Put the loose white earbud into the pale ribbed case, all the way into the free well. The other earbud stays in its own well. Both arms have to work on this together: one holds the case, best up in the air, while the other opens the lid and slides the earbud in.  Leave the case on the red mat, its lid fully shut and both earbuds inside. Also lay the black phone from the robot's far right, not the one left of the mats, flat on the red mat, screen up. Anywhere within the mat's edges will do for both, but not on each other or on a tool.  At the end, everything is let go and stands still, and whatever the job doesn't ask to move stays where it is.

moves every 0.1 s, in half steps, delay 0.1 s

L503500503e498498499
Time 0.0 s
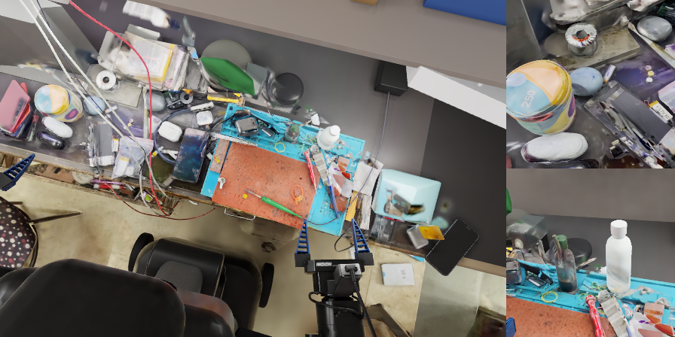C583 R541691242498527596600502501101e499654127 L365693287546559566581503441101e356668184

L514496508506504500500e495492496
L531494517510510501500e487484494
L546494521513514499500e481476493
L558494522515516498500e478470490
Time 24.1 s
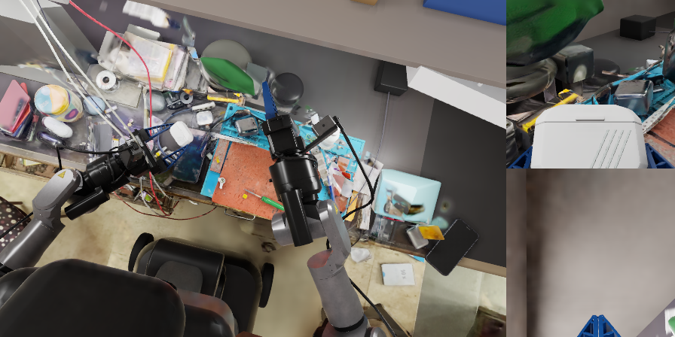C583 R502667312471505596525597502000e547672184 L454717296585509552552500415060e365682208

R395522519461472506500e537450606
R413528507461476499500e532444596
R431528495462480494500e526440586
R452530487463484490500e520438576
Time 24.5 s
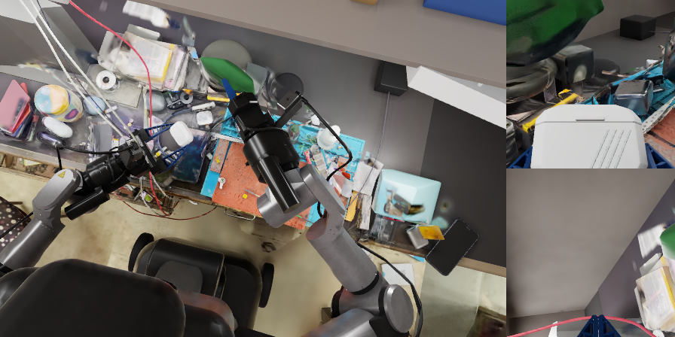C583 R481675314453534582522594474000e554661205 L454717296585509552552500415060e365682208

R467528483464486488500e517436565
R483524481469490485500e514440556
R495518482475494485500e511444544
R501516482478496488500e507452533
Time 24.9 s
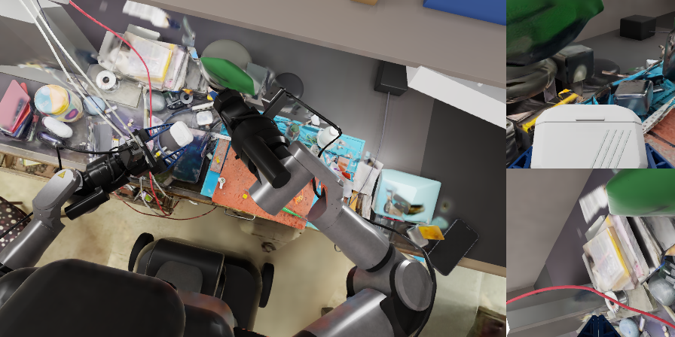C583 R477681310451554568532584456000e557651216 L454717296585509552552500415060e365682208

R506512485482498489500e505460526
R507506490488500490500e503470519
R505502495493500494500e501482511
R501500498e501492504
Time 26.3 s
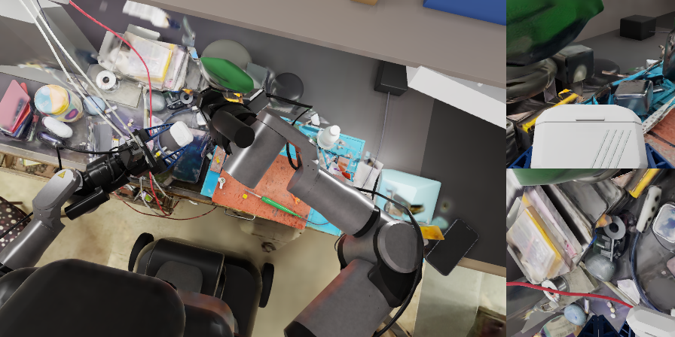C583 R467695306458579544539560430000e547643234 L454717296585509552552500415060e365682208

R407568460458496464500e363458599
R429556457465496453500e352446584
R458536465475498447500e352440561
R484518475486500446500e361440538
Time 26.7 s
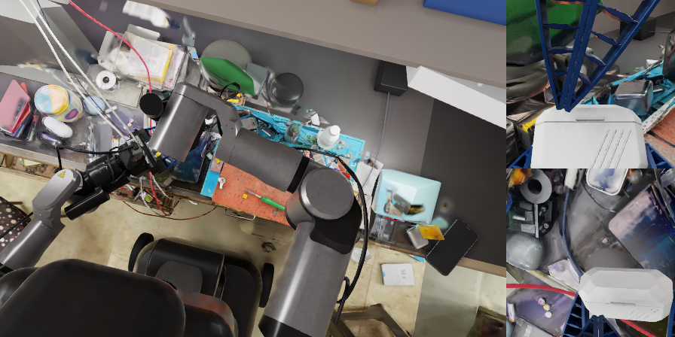C583 R451710296486598516552521417000e518634252 L454717296585509552552500415060e365682208

R499502487497504449500e380446521
R505492495503504459500e407460507
R504490499503502476500e442476500
R501494502501502490500e477490500
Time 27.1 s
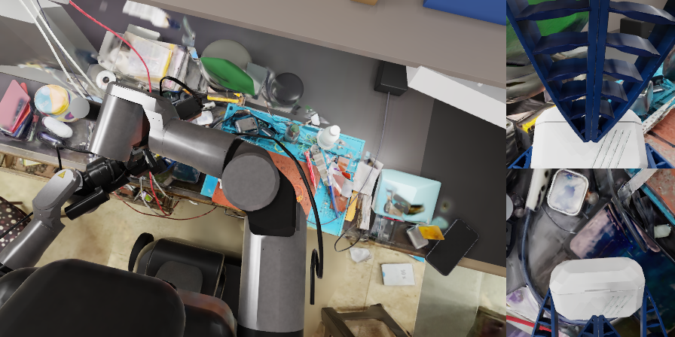C583 R451710294512598514553506416000e500627256 L454717296585509552552500415060e365682208

hold
hold
hold
hold
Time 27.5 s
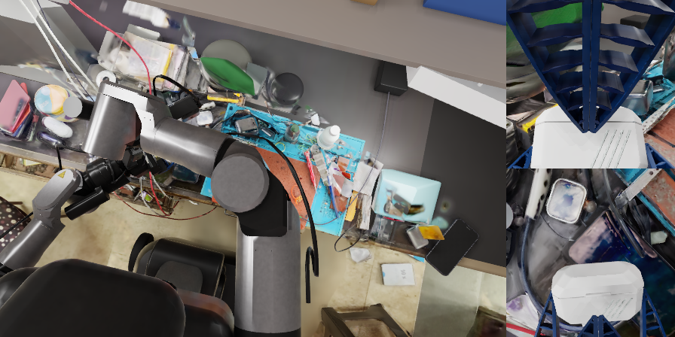C583 R451709294516598515553504415000e498626256 L454717296585509552552500415060e365682208

R502510499501494502500
R508520500505490505500
R512520501503494503500
R510514501
R505506504
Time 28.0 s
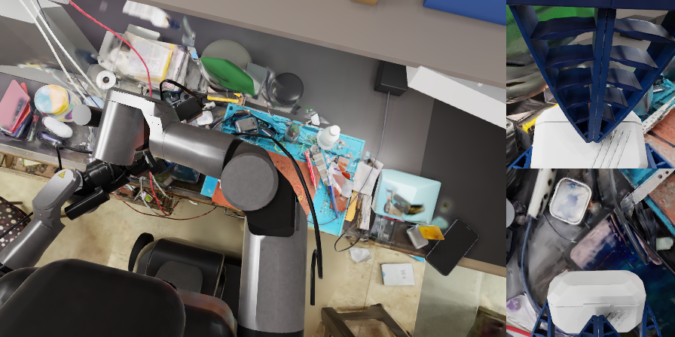C583 R453712295513598517556507418000e501627256 L454717296585509552552500415060e365682208

R507502504
R509498505
R509498505
R509498505
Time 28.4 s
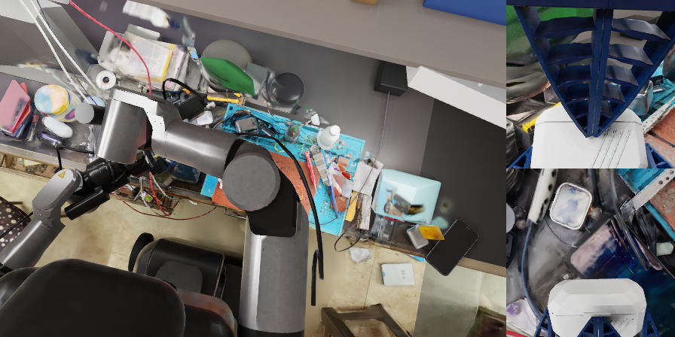C583 R454712296513598517556507418000e501626256 L454717296585509552552500415060e365682208

R509498505
R510498507
R510498507
R510500507
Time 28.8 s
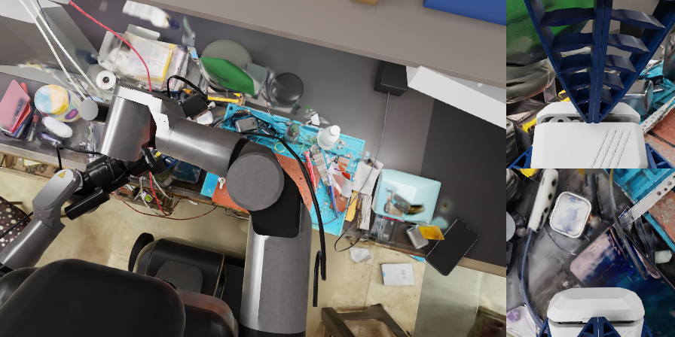C583 R456711297513598517557507418000e502626256 L454717296585509552552500415060e365682208

R510502507
R512506510
R512508510
R512510508
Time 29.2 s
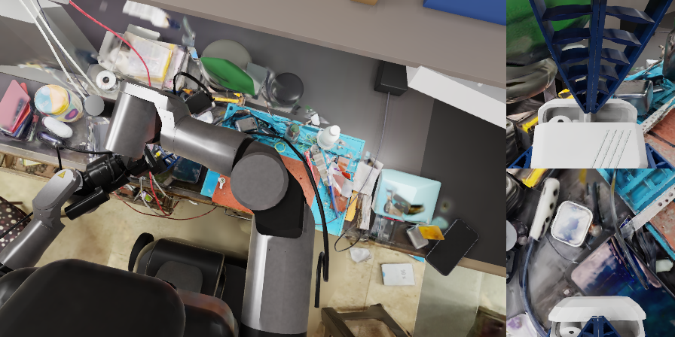C583 R458712298513598517557507418000e504626256 L454717296585509552552500415060e365682208

R512512508
R510516507
R507516504
R504512501
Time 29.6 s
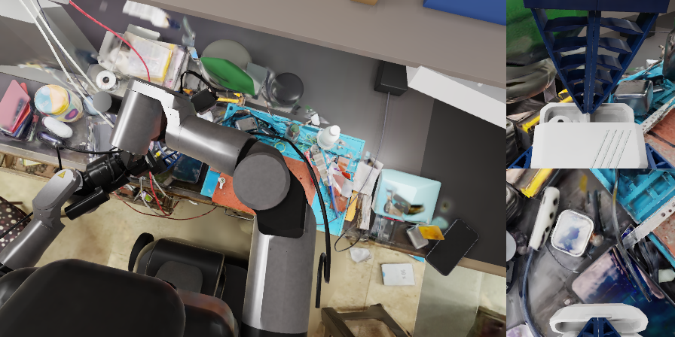C583 R460714300513598517556507418000e504627256 L454717296585509552552500415060e365682208

R501508498
R497496497
R495484495
R496474491e503476503
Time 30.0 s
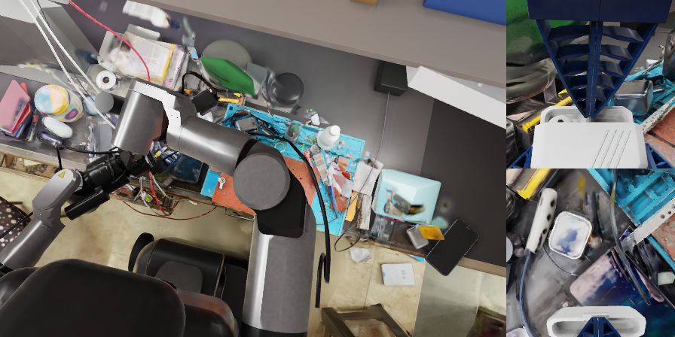C583 R460714299513598517556507418000e505627256 L454717296585509552552500415060e365682208

R498470491e508472502
R502470492
R503476490
R501486496
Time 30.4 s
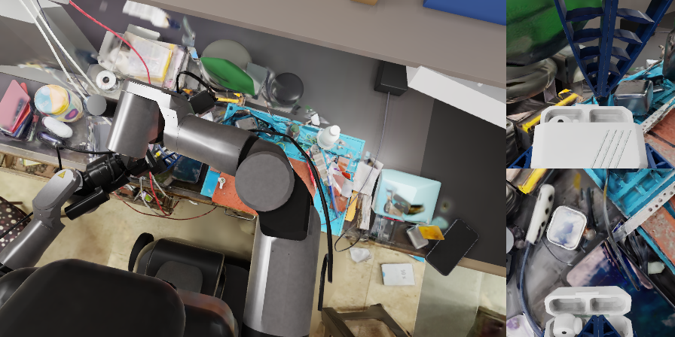C583 R459709297513598517556507418000e506623256 L454717296585509552552500415060e365682208

R500494500
hold
hold
R500500500498498501500e502500501
R505504495496494501500e506504500
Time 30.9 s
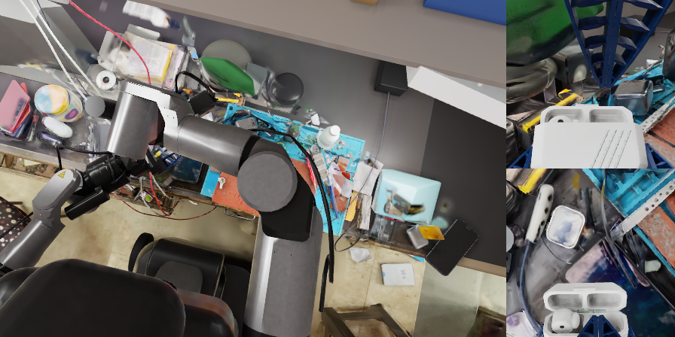C583 R460708296513598517557507418000e507623256 L454717296585509552552500415060e365682208

R511510489492488500500e513510497
R517520478485482500500e519518497
R523526469482478503500e526522495
R529528464480474505500e533524495
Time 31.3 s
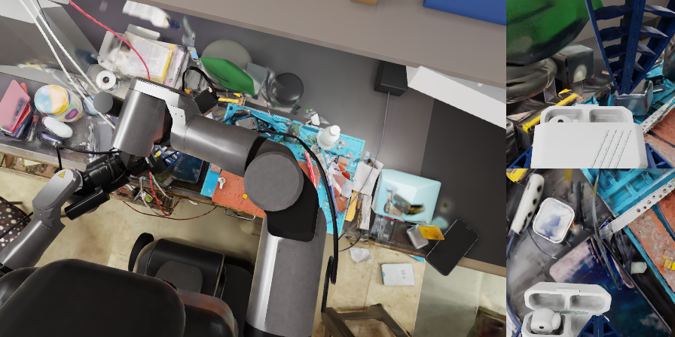C583 R463711293511599510567500426000e510625256 L454717296585509552552500415060e365682208

R530532460478470504500e533528493
R529532456476468506500e532532490
R532532453475466508500e536532489
R532532453476466510500e539532486
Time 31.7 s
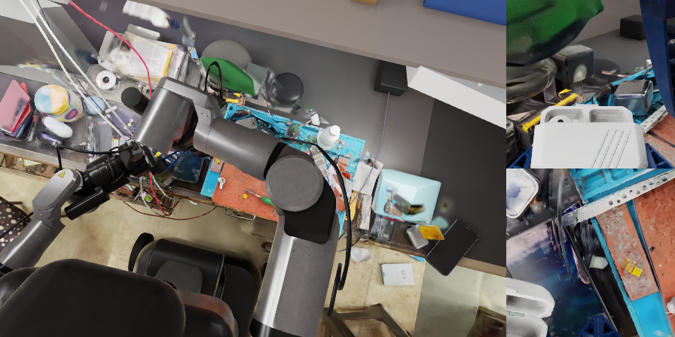C583 R468715286507600498581493442000e516630254 L454717296585509552552500415060e365682208

R530532450478466513500e540532484
R528530450480468513500e538530483
R529526454482470514500e534528482
R524522457484472514500e530526483
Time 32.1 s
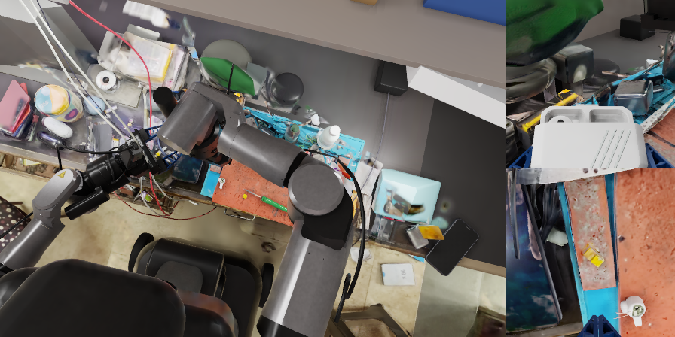C583 R474721277501599485594494466000e523635251 L454717296585509552552500415060e365682208

R521520462486476513500e525522484
R517516467487480509500e520518487
R513512475492486508500e513514489
R506508485495494505500e510508493
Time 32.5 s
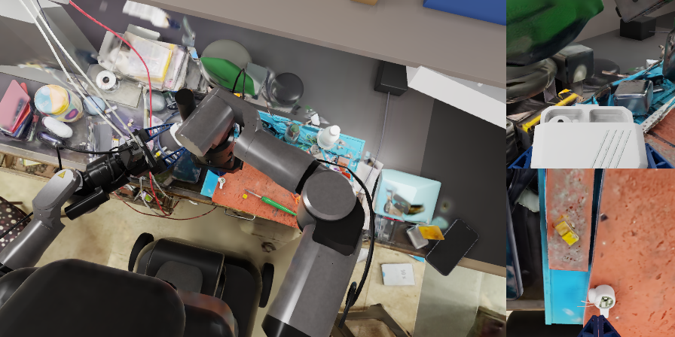C583 R478724270497597476598499483000e527639249 L454717296585509552552500415060e365682208

R502504492e505504497
hold
R499502498
R499502498
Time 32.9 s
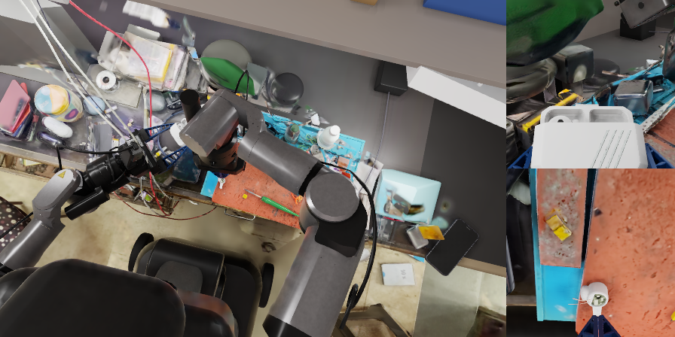C583 R479725269496597475599499484000e529639248 L454717296585509552552500415060e365682208

R497502497
R499500498
hold
hold
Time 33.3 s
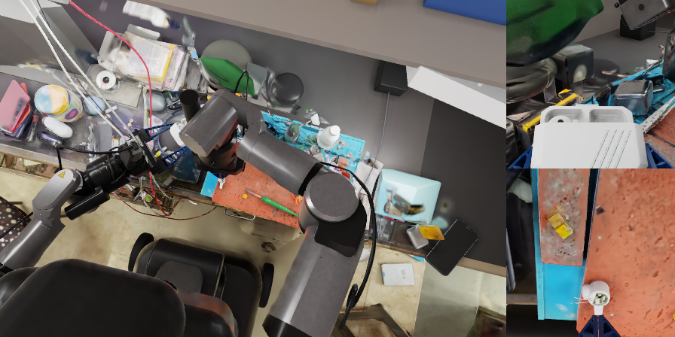C583 R479725269496597475599500484000e528640248 L454717296585509552552500415060e365682208

hold
R501508498500500500532
R501514498499502502532
R501516498499504502523
R503516497500504500505
R503514497
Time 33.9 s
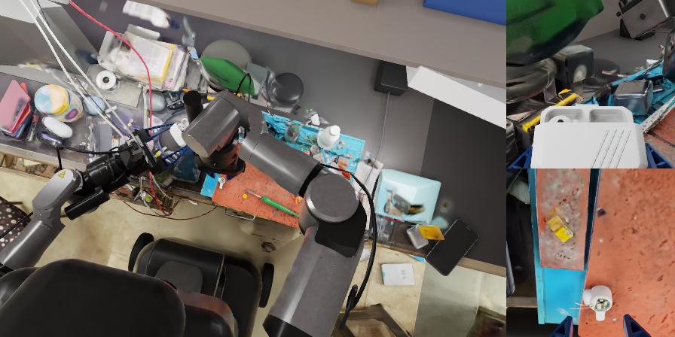C583 R479727269495596474599501483031e529641248 L454717296585509552552500415060e365682208

R503514497
R502510499500502500500
R501510498
R501510498
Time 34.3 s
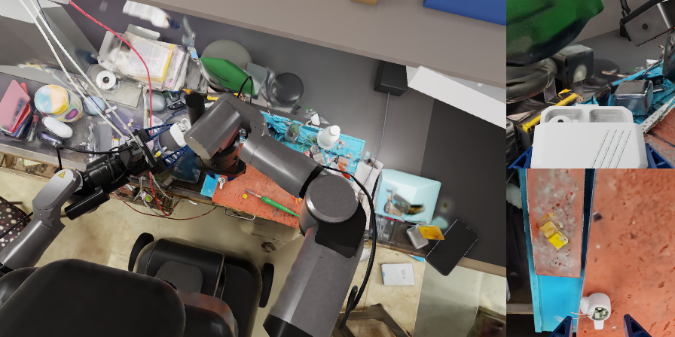C583 R479729268494596474598501482031e529642247 L454717296585509552552500415060e365682208

R502510499
R501510498
R501510498
R501510498
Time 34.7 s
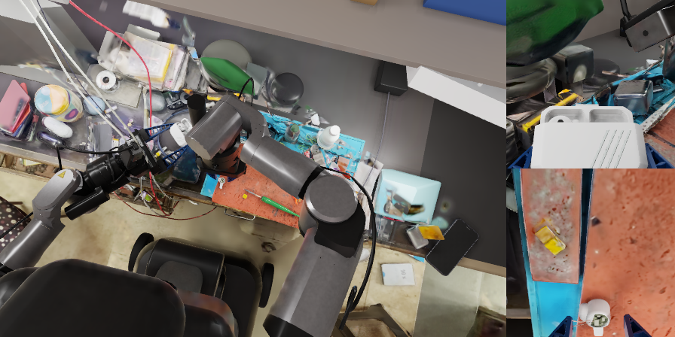C583 R479730268494596474598501481031e529643247 L454717296585509552552500415060e365682208

R501510498
R501512498
R501512498
R501510498
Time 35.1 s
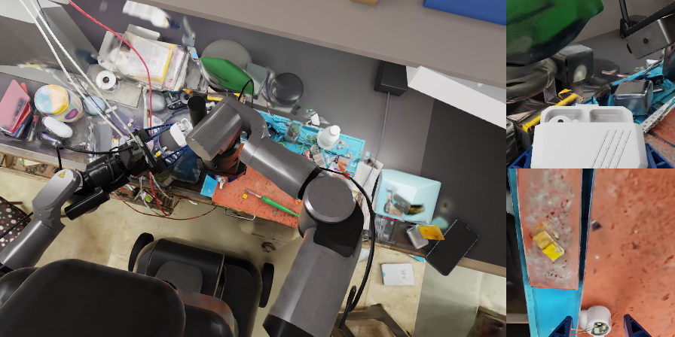C583 R479732268494596474598501481031e529644247 L454717296585509552552500415060e365682208

R501510498
R501506498
R501504498
hold
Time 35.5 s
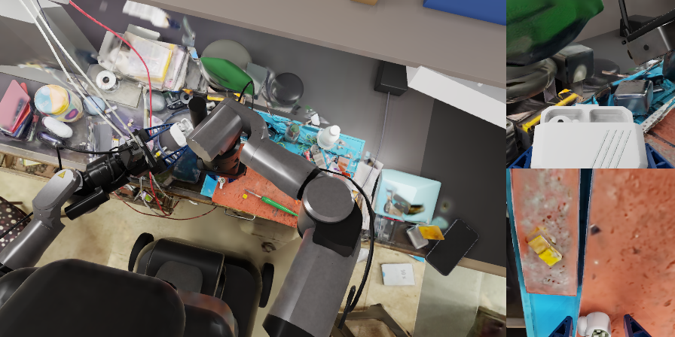C583 R479733268494596474598501481031e528644246 L454717296585509552552500415060e365682208

hold
R501502498501500498469
R501502498501500498468
R498500499500500500482
R500500500500500500486
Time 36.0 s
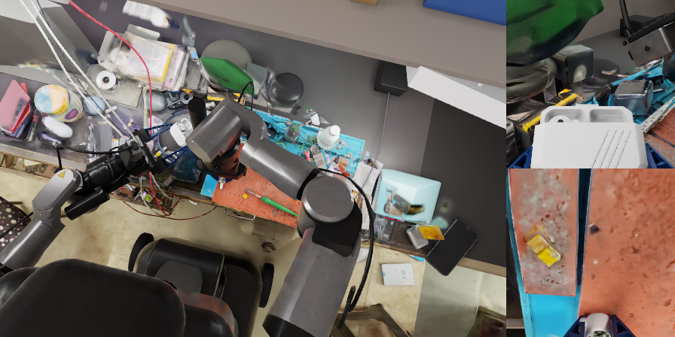C583 R479733267495597474598501481015e528644246 L454717296585509552552500415060e365682208

R500500500500500500486
R500500500500500500486
R500488500
R500476500
R501468502
R500474506
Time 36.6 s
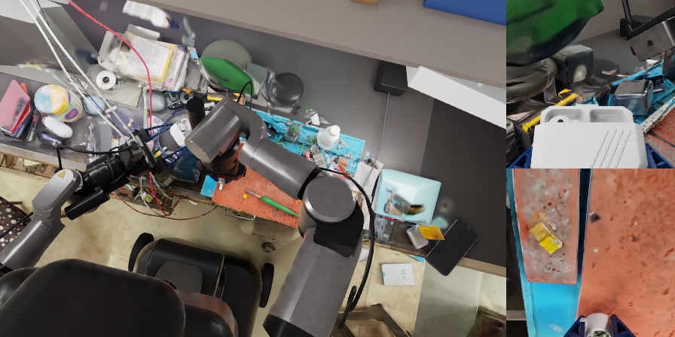C583 R479731267495596474598500481015e529643247 L454717296585509552552500415060e365682208

R501486504
R501494504
R501496502
R501496502
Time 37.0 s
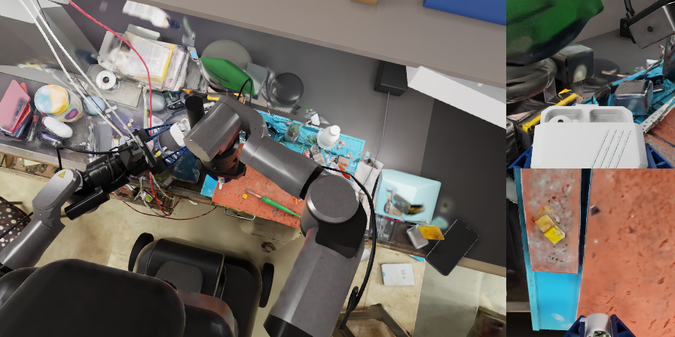C583 R479729267495596474598500481015e529642247 L454717296585509552552500415060e365682208

R499496502
R499496504
R499498502
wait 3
R499498504502502499490e500500500
R497494510504508495490e497498503
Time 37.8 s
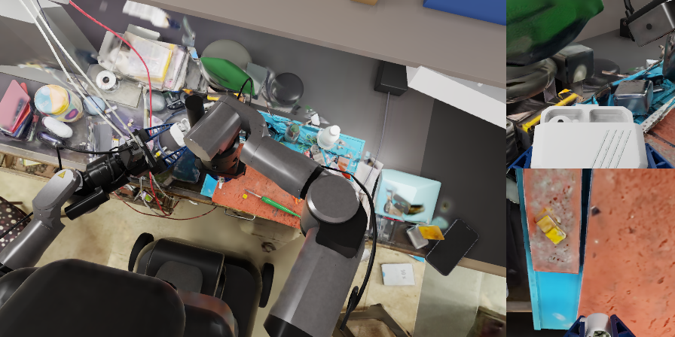C583 R479728268495597475598500480015e529642247 L454717296585509552552500415060e365682208

R493490519507512491490e490496506
R488486530511518489490e481494509
R484480537516524486490e476492512
R480472542519526483490e471490515
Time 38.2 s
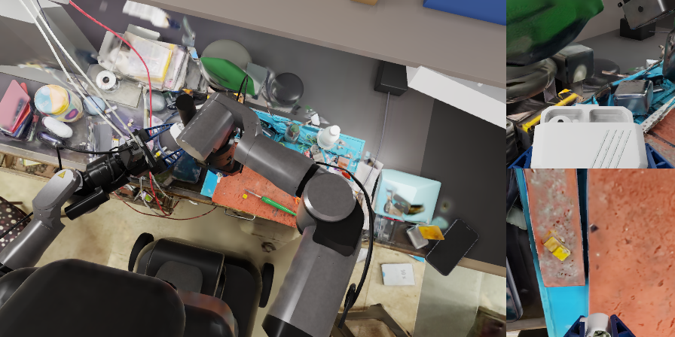C583 R478726272499598481595495469015e527641248 L454717296585509552552500415060e365682208

R473468546521530483490e464488517
R469464552525534486490e462486517
R471460552527534487490e465486515
R469458552528534489490e463488513
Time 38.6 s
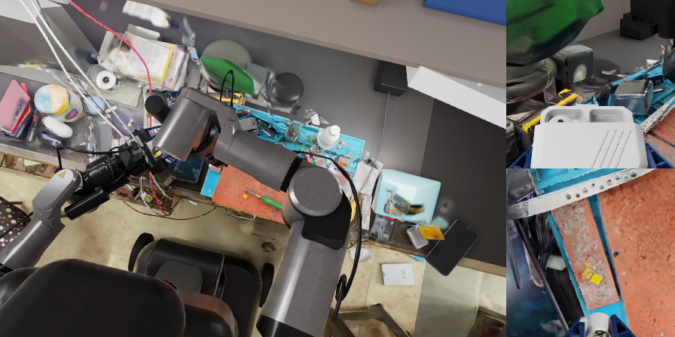C583 R474720282509600496583491445015e521639251 L454717296585509552552500415060e365682208

R466458547527534493490e466488511
R469458543526532495490e468488510
R471460538524528496490e471488508
R475466530521524500490e476490506
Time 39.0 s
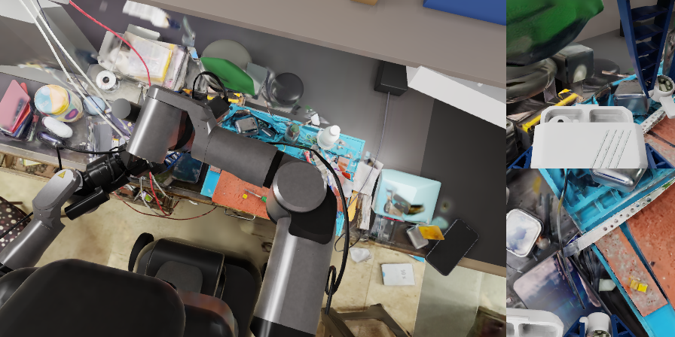C583 R468712291515598512566499425015e515636253 L454717296585509552552500415060e365682208

R480476521516518500490e482494503
R488486513508510500490e489496503
R493494504e493498502
hold
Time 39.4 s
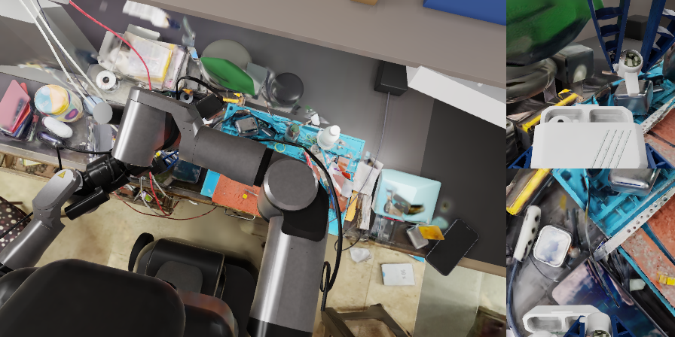C583 R465707296517597519557507418015e511635254 L454717296585509552552500415060e365682208

hold
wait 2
R496508501502500499490
R493514504
R493518504501500498490
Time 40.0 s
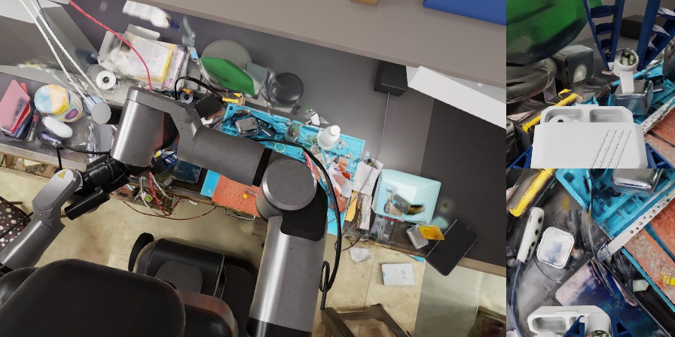C583 R465708296517596520556507418015e511635254 L454717296585509552552500415060e365682208

R495518503e486486505
R496518501501500498490e490482506
R499510504
R498510499
